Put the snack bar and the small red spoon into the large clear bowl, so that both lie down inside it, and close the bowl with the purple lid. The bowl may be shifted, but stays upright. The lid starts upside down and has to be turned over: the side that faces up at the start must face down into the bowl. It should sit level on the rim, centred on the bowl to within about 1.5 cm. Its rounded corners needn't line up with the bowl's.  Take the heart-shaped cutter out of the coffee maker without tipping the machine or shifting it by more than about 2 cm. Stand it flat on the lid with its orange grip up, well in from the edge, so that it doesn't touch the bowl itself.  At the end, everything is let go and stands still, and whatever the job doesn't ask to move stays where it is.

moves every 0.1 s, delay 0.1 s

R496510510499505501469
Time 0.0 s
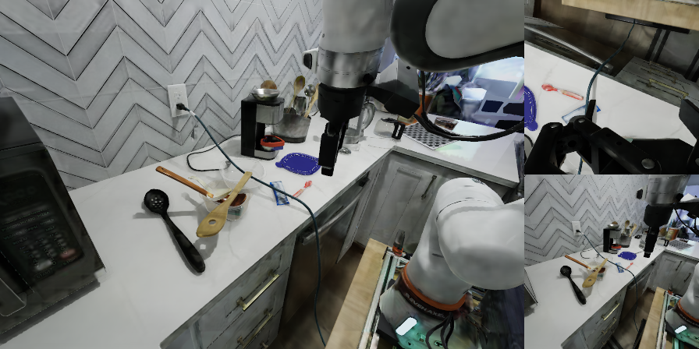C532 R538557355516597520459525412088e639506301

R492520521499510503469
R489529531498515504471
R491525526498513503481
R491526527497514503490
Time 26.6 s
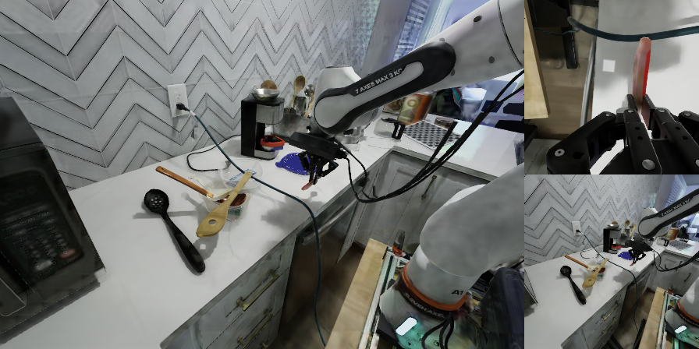C532 R547605409500600500422500563013e610493317

hold
hold
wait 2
R487496505
R474492511
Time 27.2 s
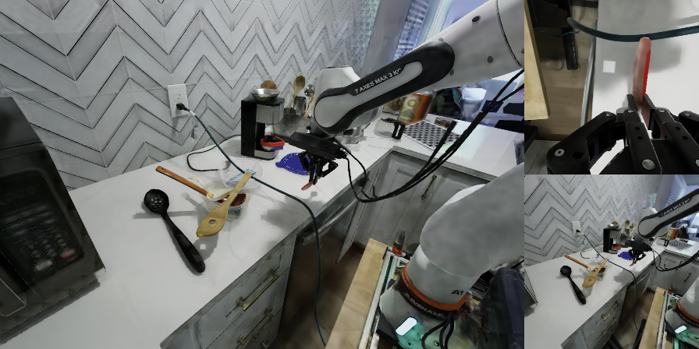C532 R547605409500600500422500563013e609493318

R462490516
R467494514
R464496515
R462496517
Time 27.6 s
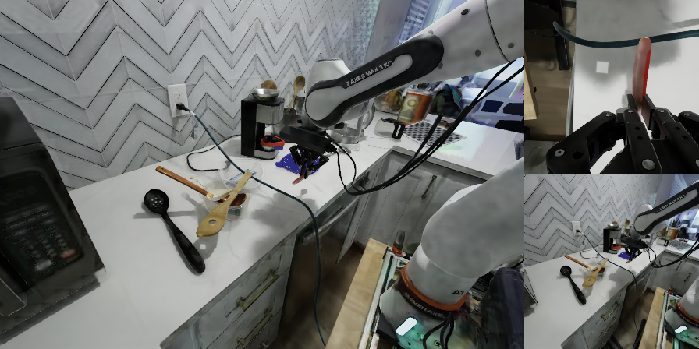C532 R538602412498600502422498562013e607492321

R457493519
R466495515
R465495516
R463495517
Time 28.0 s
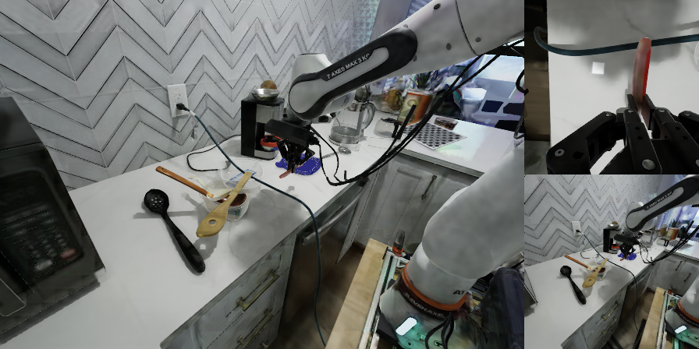C532 R528599417498600501421498562013e601491328

R458493519
R466495515
R463498516
R461499517
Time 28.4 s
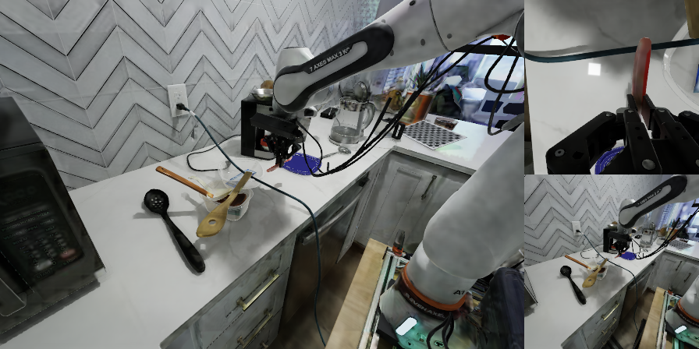C532 R518597421498600501421498562013e595492335

R457499519
R454504521
R453510522
R454515523
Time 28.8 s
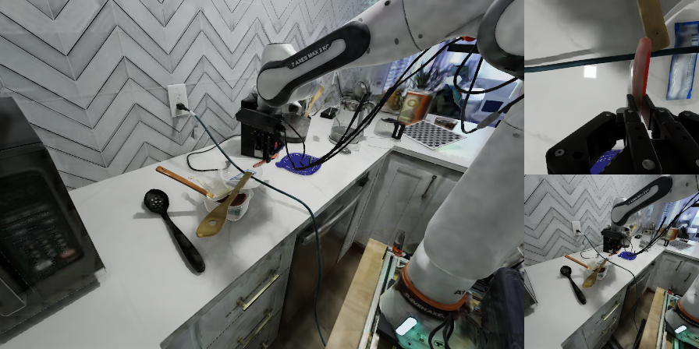C532 R506596425498600501422498562013e588494342

R455521523500501497490
R457525524500501497490
R458527524501501497490
R470521520501501497490
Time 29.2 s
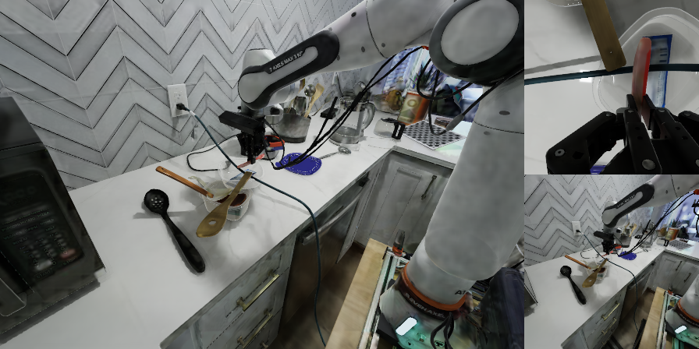C532 R493601430497600499422499562013e579498351

R478528517502501497490
R484534515502501497490
R490533512502501498490
R493529511503500499490
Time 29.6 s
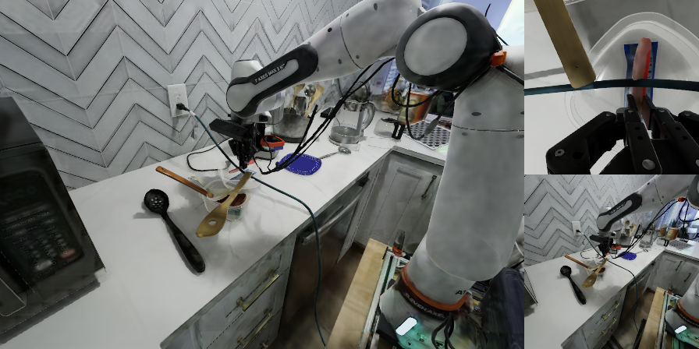C532 R487608432499600498422501563013e572503358

R496522510503500499490
R497515509504500499490
R498509508504500499490
R498506507504500500490
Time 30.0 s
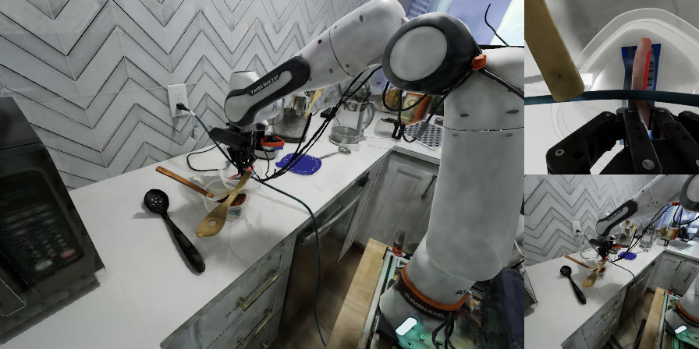C532 R486615433500600497422502563013e570505361

R499504507504500500516
R499504507503500500516
R500504506503500499516
R500504506503500499508
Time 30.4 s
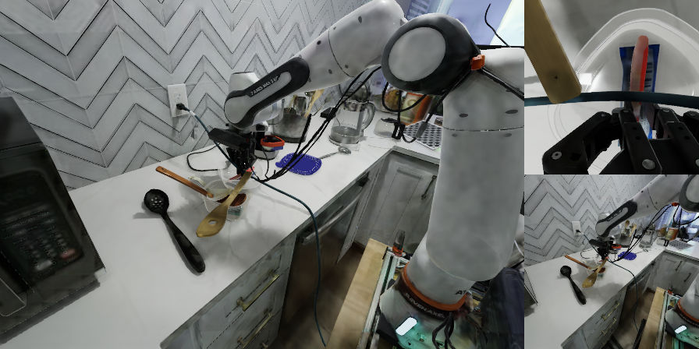C532 R485615433499600497422501563024e569505361

R500504506503501499500
R499504505
R499503504
R499501502
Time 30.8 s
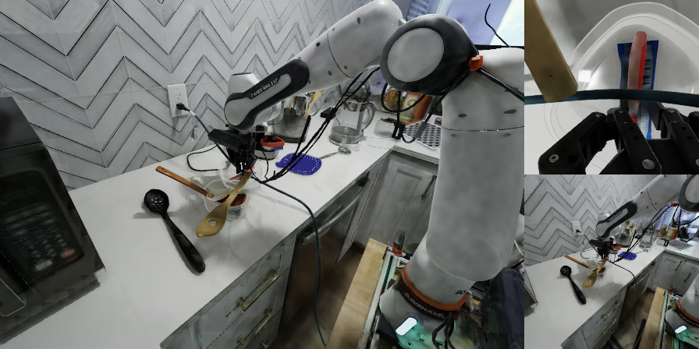C532 R485616435500600500422500563029e569505361

hold
hold
hold
R501491501
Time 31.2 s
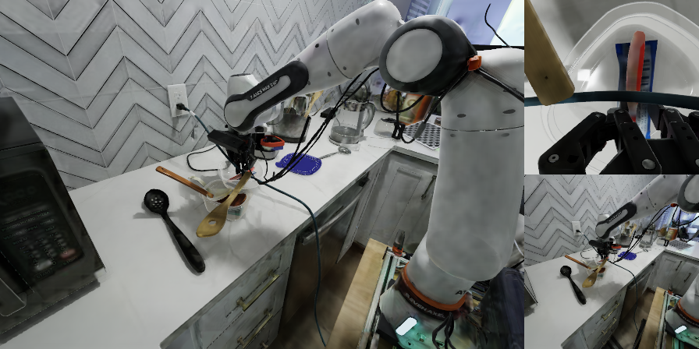C532 R485617435500600500423500563029e569506361

R501484500
R502471499
R503459497
R505452495
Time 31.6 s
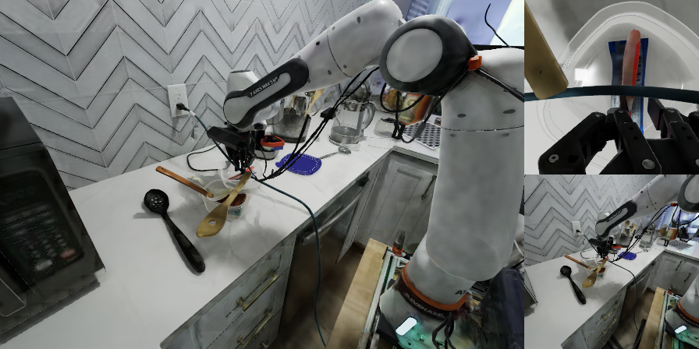C532 R484613436499600501423499564029e569505361

R507449494
R507462493
R507477492
R507490492
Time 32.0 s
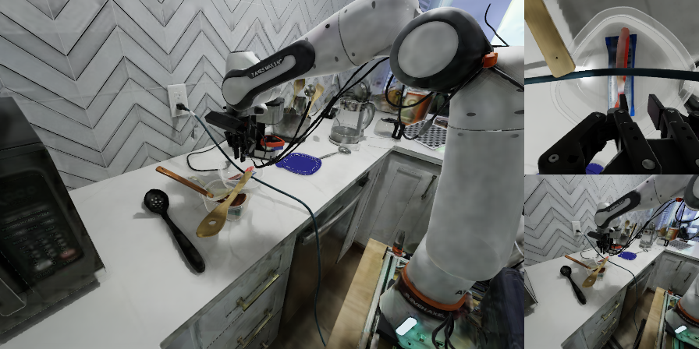C532 R484601437499600502423498564029e571503359

R506497492
R506499492
R506499493
R505498493
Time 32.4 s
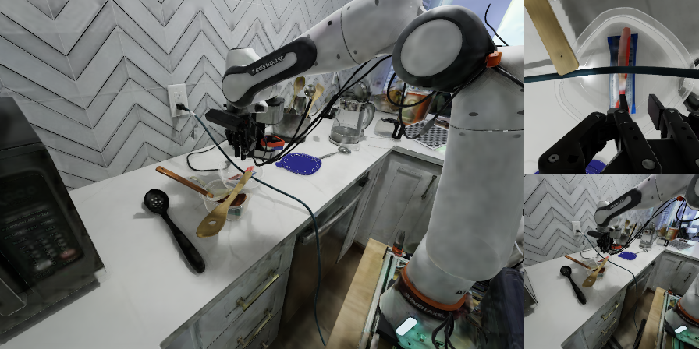C532 R484600437500600502423499564029e572503358

R503498495
R502497496
R501497496
R500498497
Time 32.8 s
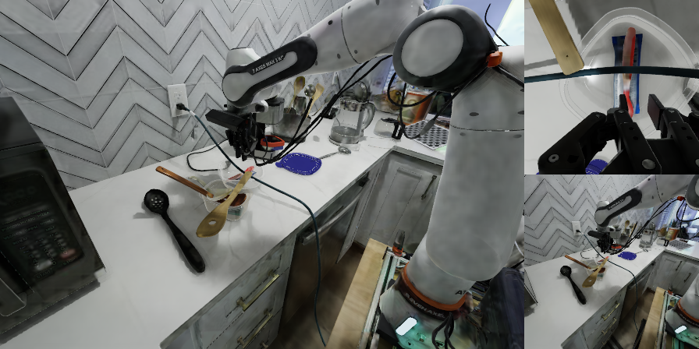C532 R485600436501600501423500564029e572503358

R500499498
R501501498
R501502499
R501502499
